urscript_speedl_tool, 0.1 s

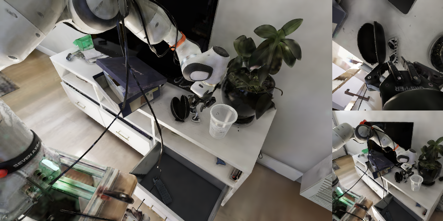R 164 646 625, -11 99 10, 99 11 2, 36. Camera 1203, 0 72 69, 100 0 0

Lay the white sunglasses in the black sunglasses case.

speedl(in_tool([-0.003, 0.001, 0.050, 0.00, 0.00, 0.00]), a=5)
rq_move(150)
